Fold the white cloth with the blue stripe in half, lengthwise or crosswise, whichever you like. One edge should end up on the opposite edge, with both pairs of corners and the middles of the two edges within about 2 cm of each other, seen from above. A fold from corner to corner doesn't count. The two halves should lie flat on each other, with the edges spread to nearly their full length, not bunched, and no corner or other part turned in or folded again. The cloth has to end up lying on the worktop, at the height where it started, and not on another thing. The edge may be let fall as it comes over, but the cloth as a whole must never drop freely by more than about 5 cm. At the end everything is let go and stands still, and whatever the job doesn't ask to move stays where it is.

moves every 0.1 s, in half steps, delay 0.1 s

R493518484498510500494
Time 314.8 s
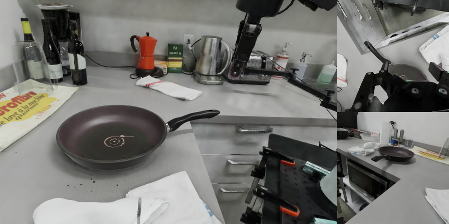C527 R537526360494598517467514407087e655435320

R486538465496520500494
R477558449492530500487
R469572440490534502492
R469572444490532502494
R469576448490534502491
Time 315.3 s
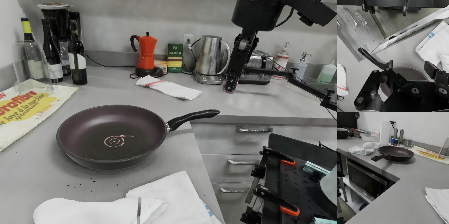C527 R535533354496599515455512411073e650433320

R469578448490538502491
R472574453492536502493
R472578455490536502492
R474582459490538502491
R476580465490536500493
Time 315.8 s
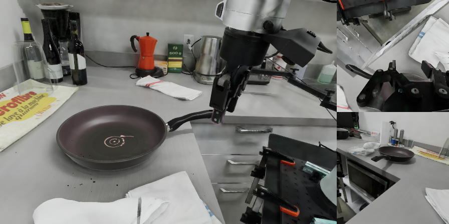C527 R531545345498599511440507421061e640429322

R476586467490538500491
R476590467490540500491
R478584469490538502494
R479584473490534502493
R483576477490532502492
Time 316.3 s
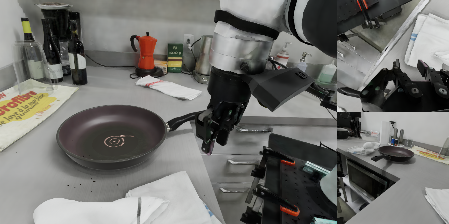C527 R528561338500600506422503437045e624427326

R485568483492528500494
R487556487492524500500
R488538493496516500500
R486530497498512500500
R486524499500508502500
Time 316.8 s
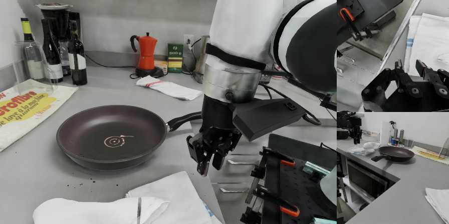C527 R527572335501600501414501448038e612426331

R486522499500506502500
R486522499
R488522499500506500500
R488522499500506500500
R488522499500506500500
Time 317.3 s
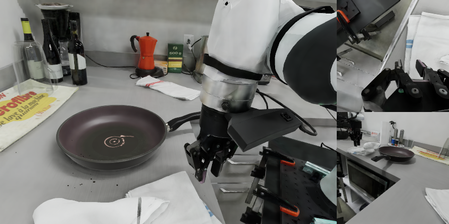C527 R527576334500600500413501451038e607427334

R488516501
R488510501
R488504501
R488500503
R488500503
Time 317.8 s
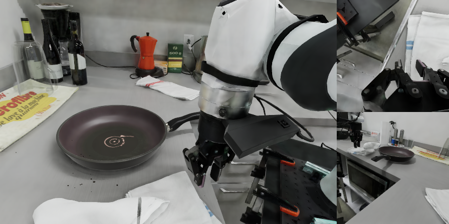C527 R527579334501600500412501453038e604428336

R488500503
R490500504
R494500502
hold
hold
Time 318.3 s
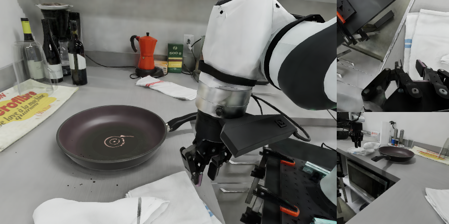C527 R525578334500600500411501454038e603428336

hold
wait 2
R498520498
R496536498
R496540496
R498544494496502500500
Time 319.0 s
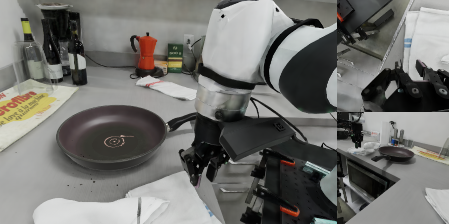C527 R525580334500600502412501453038e601428338

R496542496
R496536500
R496532502
R498528502
R498524500
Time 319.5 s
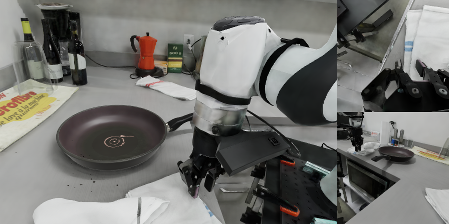C527 R525586333499600501411500454038e594431343

R498518498
R498518498
R498518498
R500516498
R500512498500500500461
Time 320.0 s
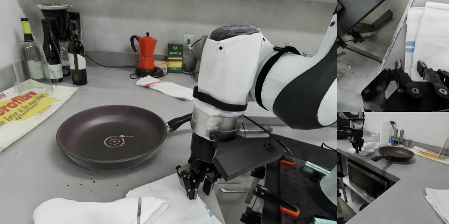C527 R524590334499600500411499454038e590432346

R500510496500500500461
R504508498500500498465
R510510500500500496474
R510510498500500496484
R508508498500498496490
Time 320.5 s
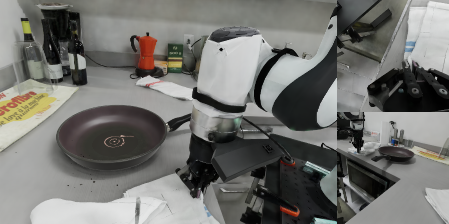C527 R523590334498600500411498454010e589433347

R508508498500498498490
R508508498500500498490
R508506498
R506506498
R506504498
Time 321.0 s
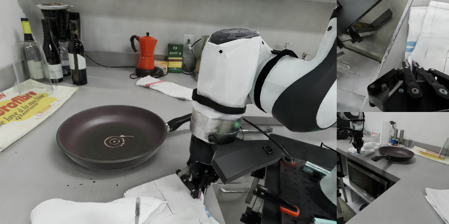C527 R524591334499600500411499454009e588433346

R504502498
R504502498
R504502498
R504502498
R504502498
R504502498
R504502498
R504502498
R504502498
R516494505500500498490
R529486511500500496490
R545476520500498494490
R559466529502498490490
R570452540507498488490
R572440546510498491490
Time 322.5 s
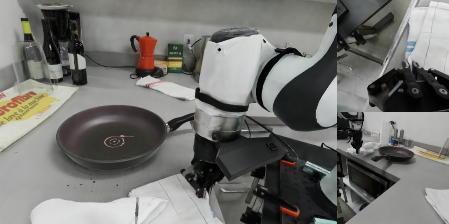C527 R528590334502600498411501454009e591432345

R558422543513500489490
R546408540517500487490
R513398523519504483490
R486396505519508479490
R455402486517510477490
